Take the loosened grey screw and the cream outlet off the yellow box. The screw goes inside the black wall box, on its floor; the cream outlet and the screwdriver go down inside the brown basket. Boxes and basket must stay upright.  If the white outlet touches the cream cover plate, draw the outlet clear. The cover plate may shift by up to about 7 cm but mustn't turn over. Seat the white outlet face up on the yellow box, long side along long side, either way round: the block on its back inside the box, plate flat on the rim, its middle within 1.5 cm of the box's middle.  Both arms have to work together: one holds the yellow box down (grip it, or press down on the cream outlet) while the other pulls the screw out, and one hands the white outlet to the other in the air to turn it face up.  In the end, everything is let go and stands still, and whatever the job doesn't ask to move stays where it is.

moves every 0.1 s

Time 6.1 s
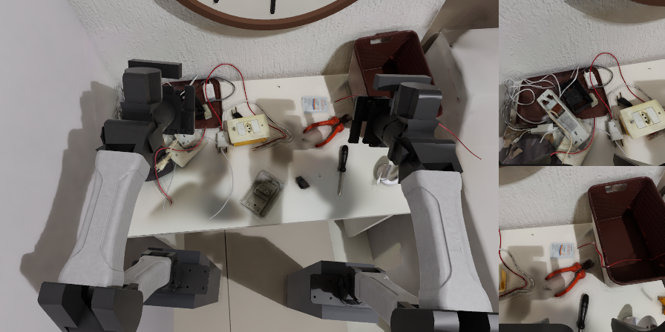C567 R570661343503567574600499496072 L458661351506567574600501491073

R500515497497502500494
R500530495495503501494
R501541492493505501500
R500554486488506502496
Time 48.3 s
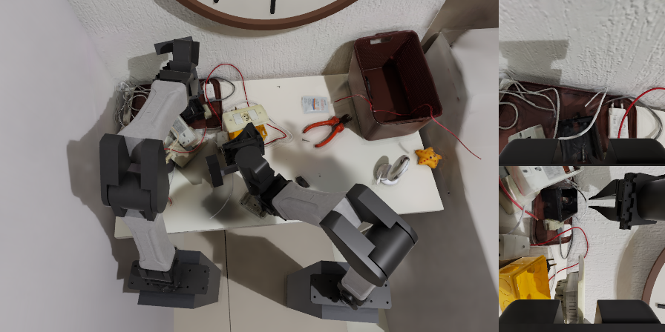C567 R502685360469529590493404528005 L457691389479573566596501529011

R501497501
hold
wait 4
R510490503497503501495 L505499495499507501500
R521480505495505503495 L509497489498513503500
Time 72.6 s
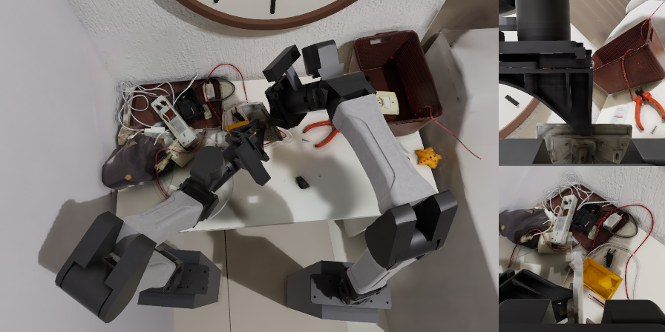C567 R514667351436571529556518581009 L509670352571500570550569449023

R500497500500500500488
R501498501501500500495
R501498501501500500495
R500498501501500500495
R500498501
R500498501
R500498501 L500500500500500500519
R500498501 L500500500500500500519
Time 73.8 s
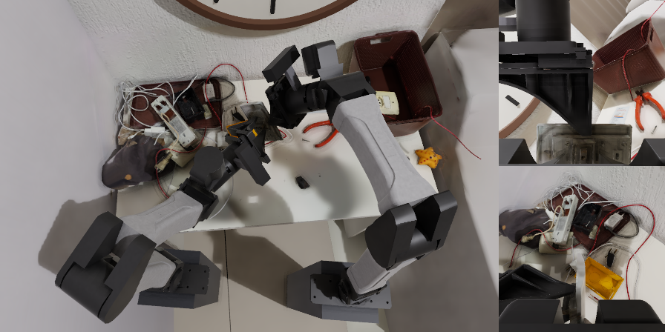C567 R514667351436571529556518581005 L509670352571500570550569449038

R499498500
R499498500
L490501490
L479501479
L480501480
L478500480497500500500
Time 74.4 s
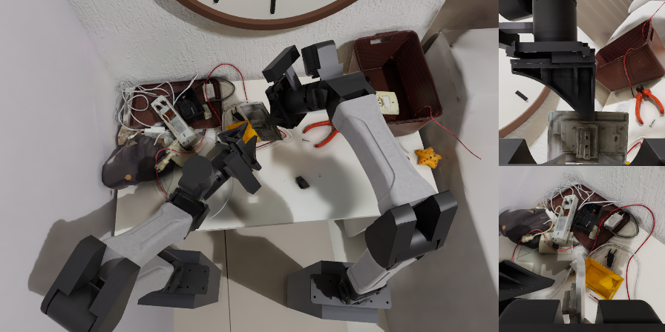C567 R514667351436571529556518581005 L502669347570500572552570450038

L475504479492500500500
L477502481493500499500
R498502502506499495495 L478495486490499496500
R496506504513497491495 L477498488483498496500
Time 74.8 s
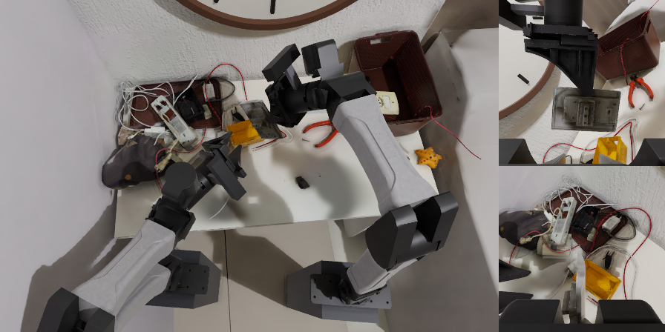C567 R514665353436569533557513581005 L492672341567510574553563444038

R496511503517496486495 L475492491480497495500
R498520497516496483495 L478474495483497492500
R501528498514497481495 L480466497485497491500
R503531500514498480495 L480470496485497492500
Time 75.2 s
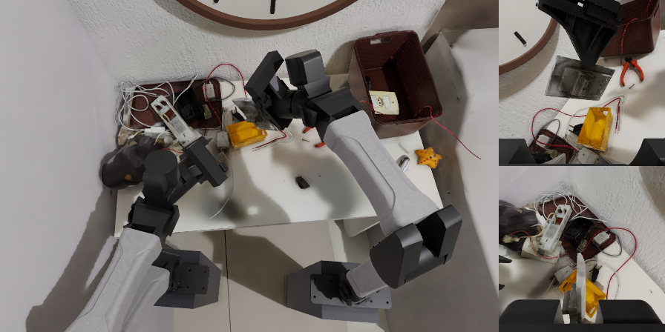C567 R510664354441567545553490584005 L482672338561527575559548435038

R504530501515498479495 L480475495484498492500
R505528500516498479495 L480476496483498493500
R506527500517498479495 L480476497483498493500
R507527501517498479495 L480477497483498493500
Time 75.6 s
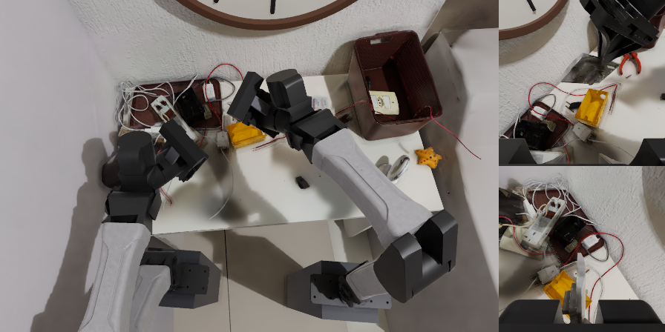C567 R507668355449564558545462581005 L471669335556544570568524431038

R507527501516498478495 L479478498484498494500
R507528500516498477495 L478478499484499495500
R507528500516498477495 L477479500485499496500
R507527499517499477495 L476479502486499497500
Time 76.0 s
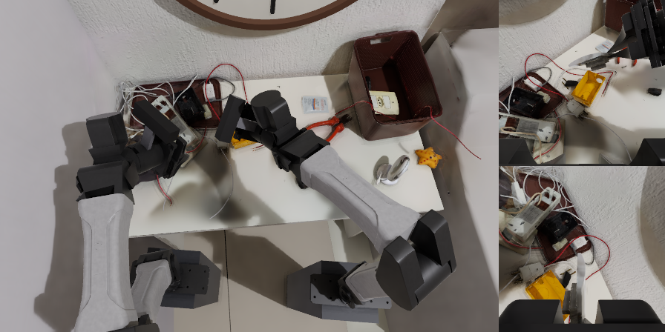C567 R505671357456556570534438571005 L462666331554558560574500433038

R508527499517499477495 L485482505494501498500
R508527499517499477495 L493485509502503500500
R509528499516499476495 L500489506504504500500
R509529499516499476495 L501491505503503500500
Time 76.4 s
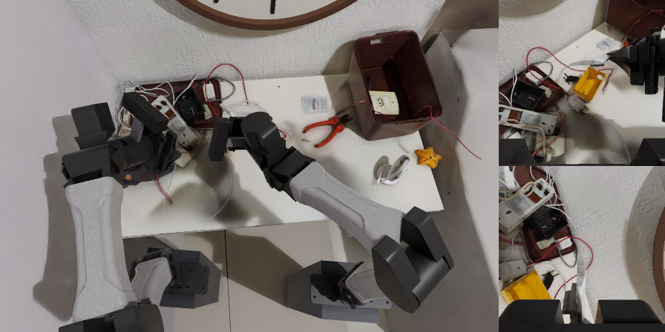C567 R503672359461543582523419554005 L459664332555560558574497433038

R507534499515499475495 L501491505502502500500
R506542499514499473495 L500492505
R506552499512499471495 L500494504
R506559498511499470495 L500497502
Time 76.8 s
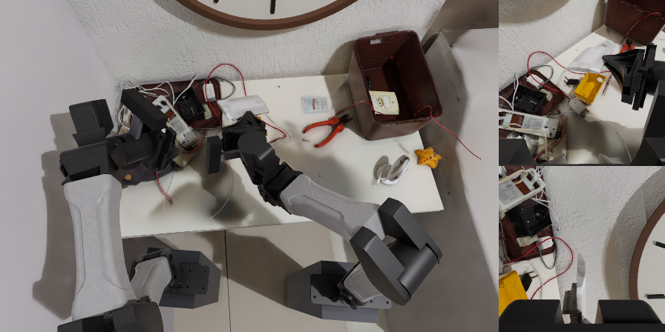C567 R501673361465526590511406531005 L459662333556559558573498432038

R507564496507499474495
R508564495502500478495
R508562494498500481495
R508550493496500485495
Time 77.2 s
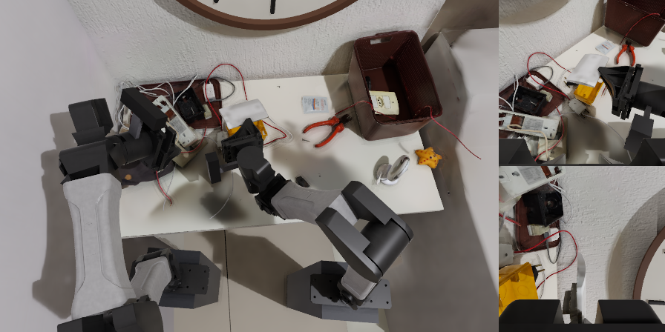C567 R501683361467522592499403523005 L459662333556559558573498432038

R507545493495500488495
R507543493495500490495
R506544493495500491495
R507546492494500491495
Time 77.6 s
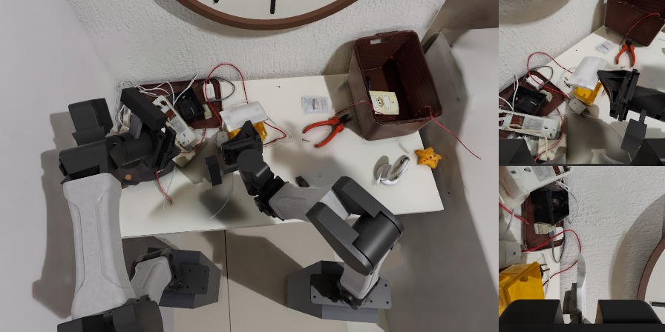C567 R501686362467521592497402521005 L459662333556559558573498432038

R507544491493501491495
R507542491493501491495
R507541492494500492495
R507541492494500492495
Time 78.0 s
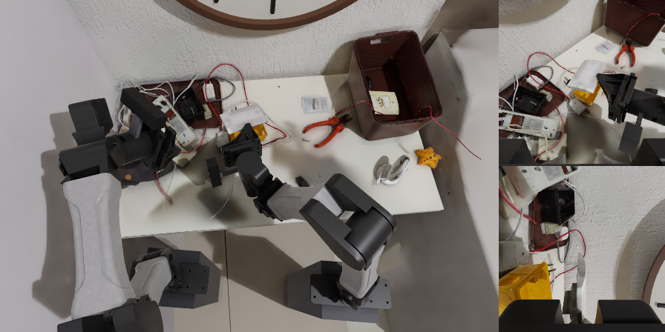C567 R501689362468521592496402521005 L459662333556559558573498432038

R508539491494500492495
R508537491494500492495
R508534492494500492495
R508533492494500492495
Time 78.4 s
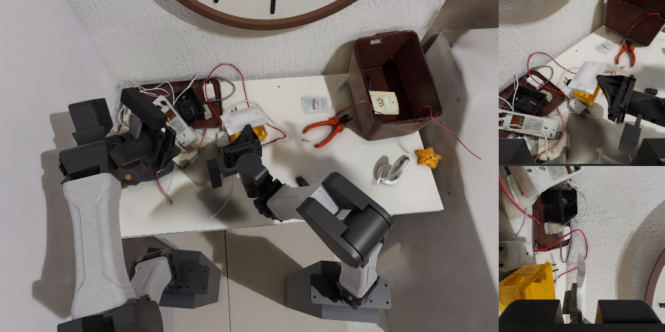C567 R501691361468522592496402521005 L459662333556559558573498432038

R508533492494500492495
R508533492494500492495
R507528493495500493495
R504515496497500496495
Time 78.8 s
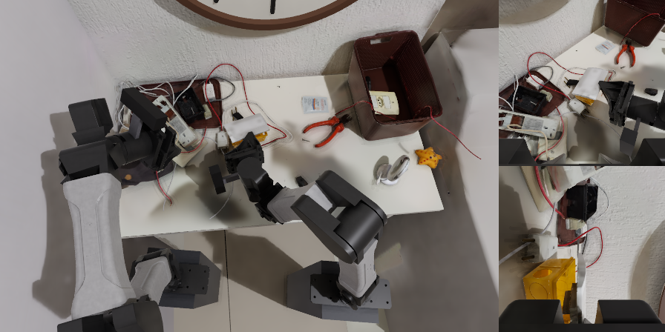C567 R503698360469528591490404526005 L459662333556559558573498432038

R501504499
hold
hold
R500500499500500500514
R500500499500500500507
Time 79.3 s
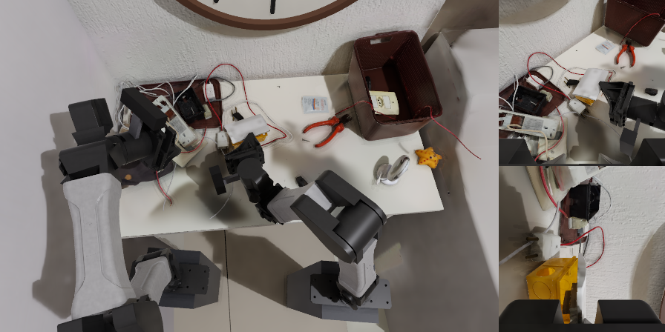C567 R503699359469528591490404526012 L459662333556559558573498432038

R500500499500500500506
R500500500500500500494
R500500500500500500505
hold
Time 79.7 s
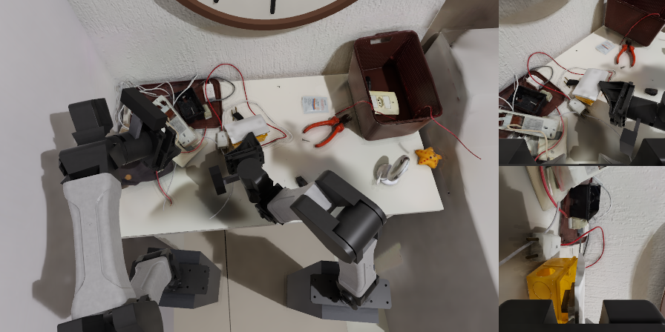C567 R503699359469528591490404526012 L459662333556559558573498432038

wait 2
R501505498
R501508496
R502512494
R502514494
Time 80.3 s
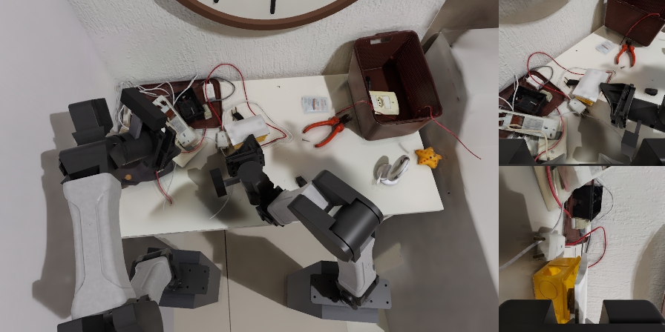C567 R503701358469528591490404526012 L459662333556559558573498432038

R502512495499500500506
R502510495499501500506
R501506497500501500505
R500503499
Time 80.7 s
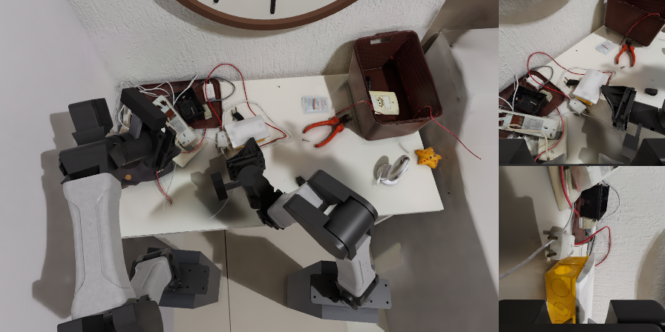C567 R504703357470528591489404526017 L459662333556559558573498432038

R504503490
R507502481
R509495473499500501505
R510482471501500502505
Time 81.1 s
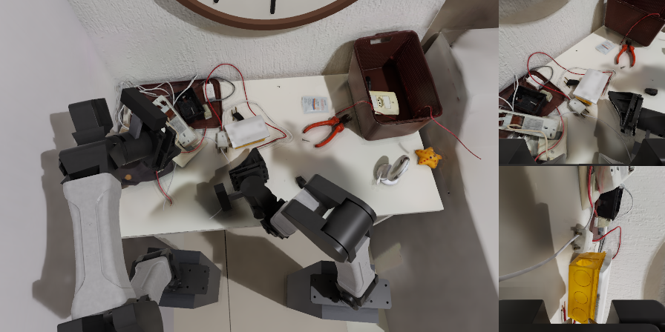C567 R507707349470532590484405529020 L459662333556559558573498432038

R508454477503501505518
R506439482503502506515
R505429485503502507521
R505428485504502508511
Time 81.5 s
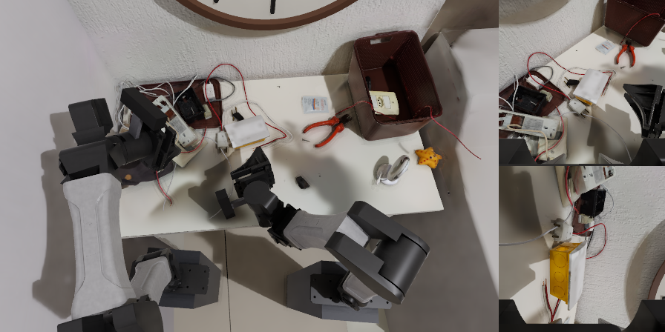C567 R509694343470533590482406529042 L459662333556559558573498432038

R503449491504502508508
R499467499504502508500
R498483502502502506500
R497486503501501506500
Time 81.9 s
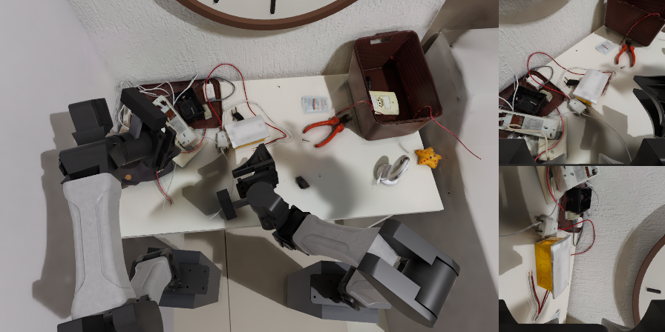C567 R510684340471531591484405527050 L459662333556559558573498432038

R496486503501501506500
R496485503501501506500
R496485503502500506500
R497487502502500505500
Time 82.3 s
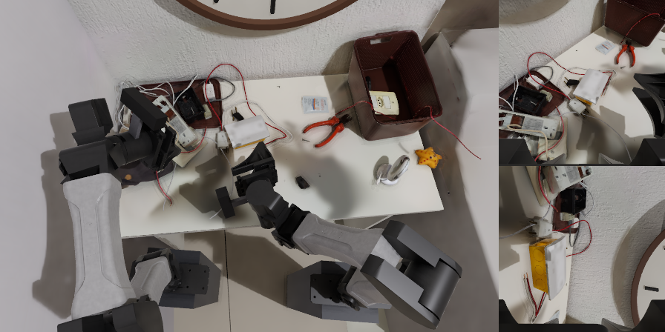C567 R510682340470530591487405527050 L459662333556559558573498432038

R498494501
R499498501
hold
hold
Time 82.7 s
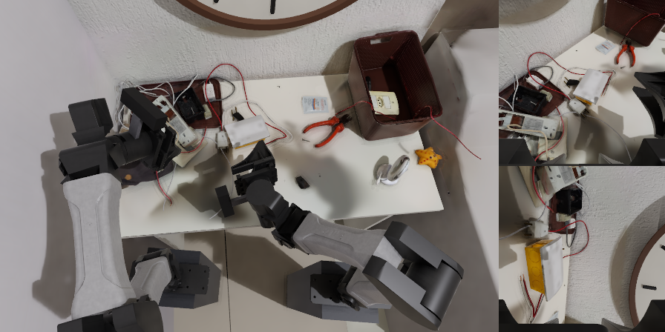C567 R509681340470528591489404526050 L459662333556559558573498432038

hold
hold
hold
hold
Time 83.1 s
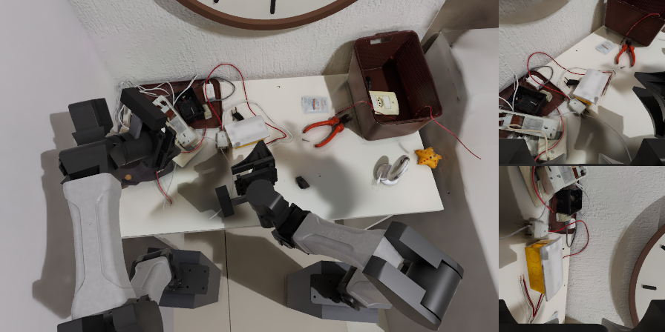C567 R509681340470528591489404526050 L459662333556559558573498432038

hold
hold
hold
hold
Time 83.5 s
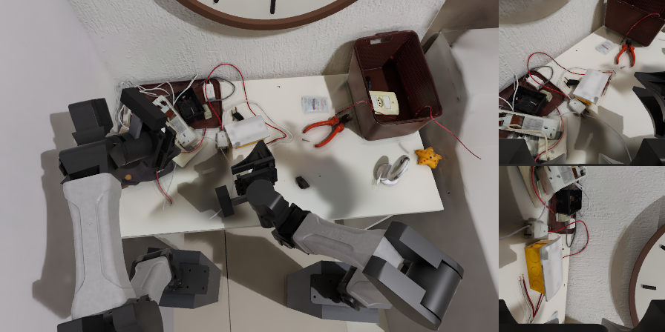C567 R509681340470528591489404526050 L459662333556559558573498432038

hold
hold
hold
hold
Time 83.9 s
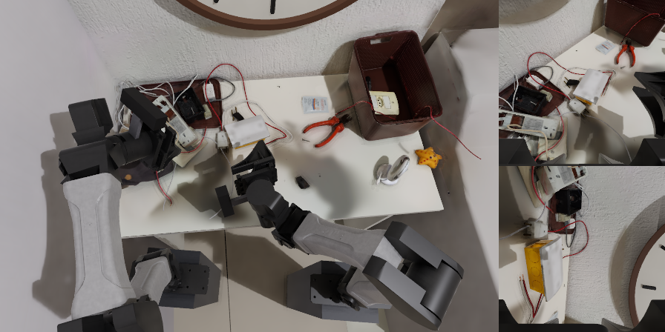C567 R509681340470528591489404526050 L459662333556559558573498432038

done
